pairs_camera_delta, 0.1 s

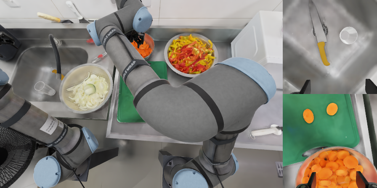R -49 -278 764, 5 33 94, -96 -24 14, 66. L -762 -242 775, 6 33 94, -79 59 -16, 88. Camera 1020, -5 -33 -94

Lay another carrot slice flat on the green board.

R: position x=+13 y=-45 z=+60 rotation rx=+0.1 ry=+0.5 rz=+1.3 grip=+1 | L: position x=+0 y=+0 z=+0 rotation rx=+0.1 ry=+0.0 rz=+0.0
